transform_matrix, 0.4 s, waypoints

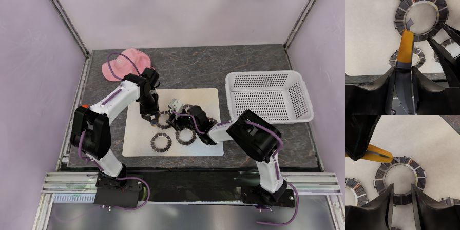R 297 122 43, 40 86 -31, 91 -41 2, 26. L 268 186 96, 8 -9 -99, 18 -98 10, 25. Camera -133 5 945, 44 10 -89, 11 -99 -6
right matrix: 0.111 0.912 0.396 0.297 0.295 -0.411 0.863 0.122 0.949 0.021 -0.314 0.043; gripper: 0.026
left matrix: 0.980 0.181 0.081 0.268 0.188 -0.978 -0.092 0.186 0.062 0.105 -0.993 0.096; gripper: 0.025

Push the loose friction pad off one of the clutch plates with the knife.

right matrix: 0.127 0.911 0.391 0.295 0.314 -0.411 0.856 0.119 0.941 0.014 -0.338 0.036
left matrix: 0.984 0.156 0.089 0.273 0.165 -0.982 -0.094 0.185 0.072 0.107 -0.992 0.090; gripper: 0.000
